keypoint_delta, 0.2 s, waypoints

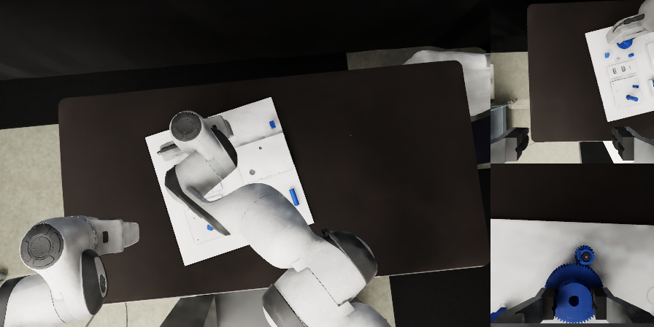R -128 1248 178, 0 100 -1, 93 0 36, 32. L -323 993 -55, -2 100 1, 100 2 7, 78. Camera 1285, 0 99 10, 100 0 0

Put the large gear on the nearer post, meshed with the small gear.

R500506500509500505490501498 L500500500
